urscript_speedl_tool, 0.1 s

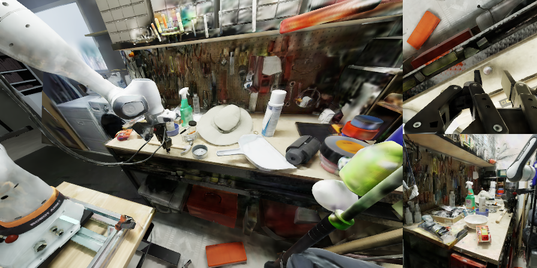R -221 409 482, 1 100 0, -70 1 71, 32. Camera 449, -4 57 82, 100 8 0

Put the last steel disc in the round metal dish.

speedl(in_tool([0.000, -0.001, 0.032, 0.00, 0.00, 0.00]), a=5)
rq_move(164)
